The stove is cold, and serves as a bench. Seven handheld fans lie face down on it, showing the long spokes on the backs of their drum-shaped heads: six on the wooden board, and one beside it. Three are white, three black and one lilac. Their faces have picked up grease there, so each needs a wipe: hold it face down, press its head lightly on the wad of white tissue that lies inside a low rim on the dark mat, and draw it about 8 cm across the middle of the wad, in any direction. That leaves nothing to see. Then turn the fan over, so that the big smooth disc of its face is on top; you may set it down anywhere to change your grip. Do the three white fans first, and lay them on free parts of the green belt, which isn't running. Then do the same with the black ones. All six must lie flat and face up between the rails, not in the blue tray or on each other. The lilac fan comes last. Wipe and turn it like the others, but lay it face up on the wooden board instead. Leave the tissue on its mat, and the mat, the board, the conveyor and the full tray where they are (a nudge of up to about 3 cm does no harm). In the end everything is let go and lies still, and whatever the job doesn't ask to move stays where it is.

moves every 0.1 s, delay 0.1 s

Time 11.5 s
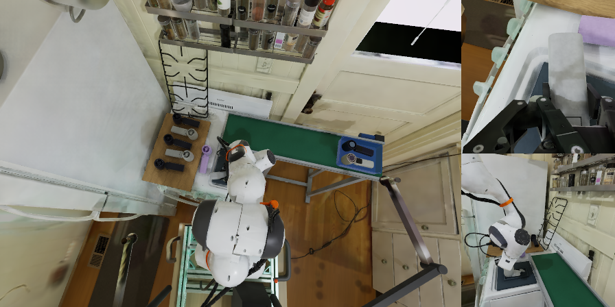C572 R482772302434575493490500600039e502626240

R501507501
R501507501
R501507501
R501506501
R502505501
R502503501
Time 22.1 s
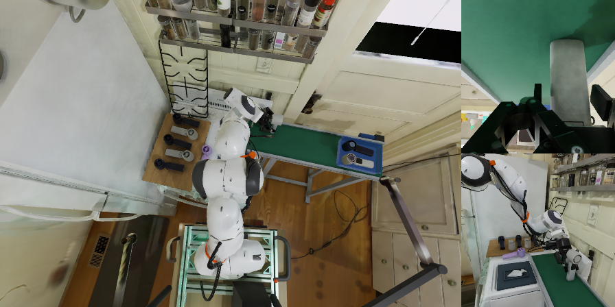C572 R560755366574565482523501597061e495651275

R484448506502500504520
R484433505504500511510
R483426501505500519500
R488434496505499525500
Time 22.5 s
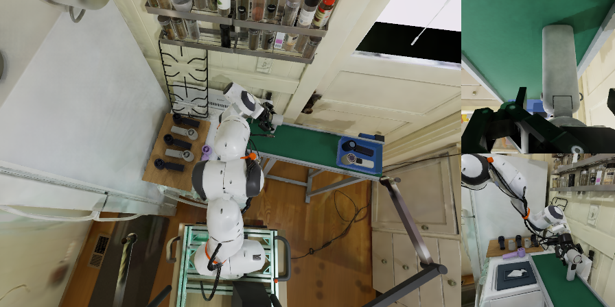C572 R558744369570570483524499597086e496648272

R493445493506499528500
R495462492506498529500
R494476494506497529500
R492486497507497529500
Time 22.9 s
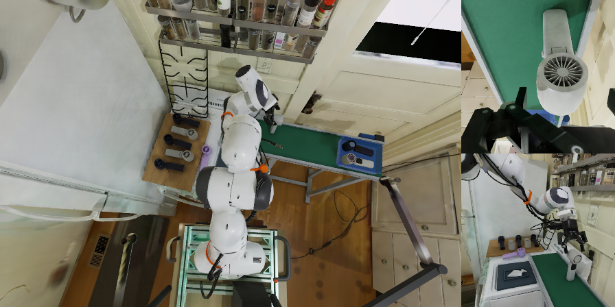C572 R558732368551585485526501597086e501641265

R490490500508497528500
R490491501509497528500
R490489502509497528500
R490488502509497528500
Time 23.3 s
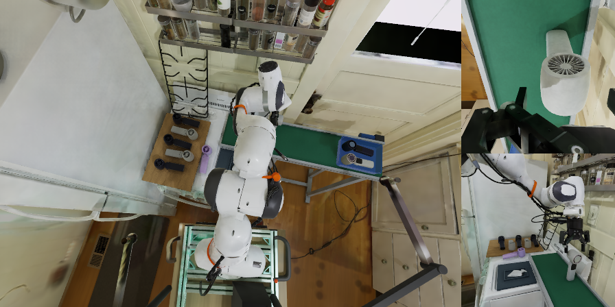C572 R558733367526596490526503596086e507639262

R491487502510497527500
R491487502509497527500
R491487501509497527500
R490487501508497527500
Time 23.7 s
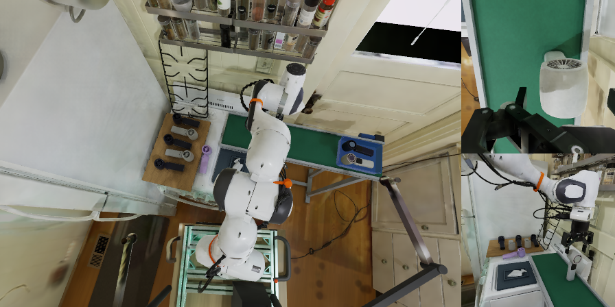C572 R558732367499600499526502597086e513639260

R491489503508498527500
R492491504508498527500
R492492506508498528500
R493496506508498527500
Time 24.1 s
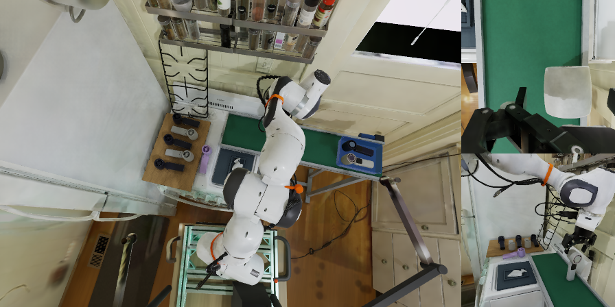C572 R557732366469595506525502597086e520642259

R494499507508498525500
R494503507507498518500
R494503507505498512500
R492501507504498507500
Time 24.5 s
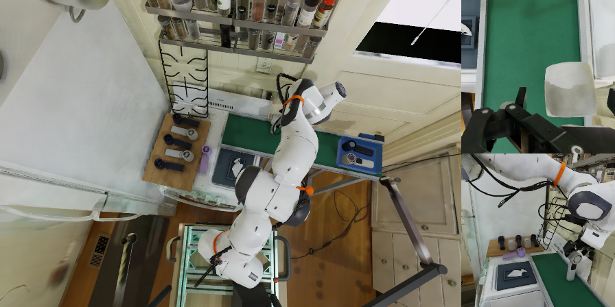C572 R557735366451587511525502597086e527646261

R491498507503498505500
R491496505503498504500
R493496504503498503500
R495496503503499503500
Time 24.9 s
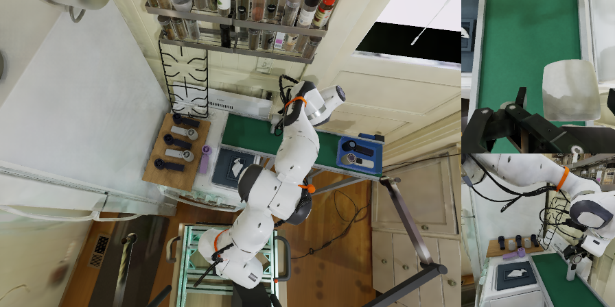C572 R556739367448585511524502597086e529648262

R495494503503499503500
R496492503503499503500
R496490504503499502500
R495489504503499502500
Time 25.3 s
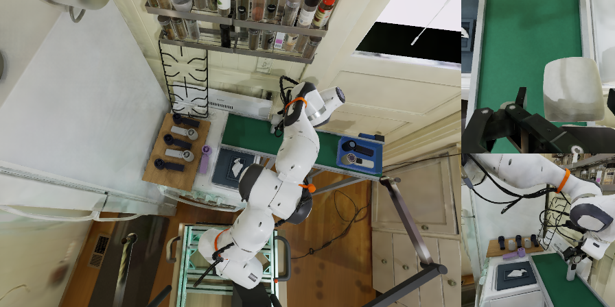C572 R556740367447584511524502597086e529649262

R495489504502499502500
R495489504
R496490502
R498493501
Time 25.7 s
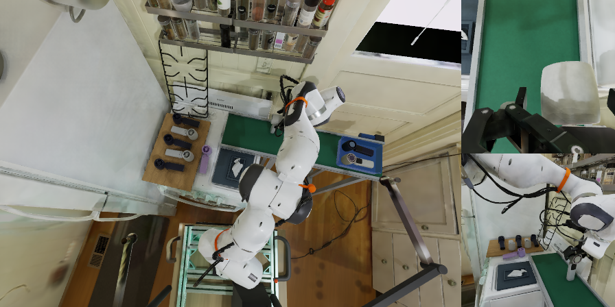C572 R556739368446583512524501597086e529649262

R499496499
R499498498
R499500498
hold
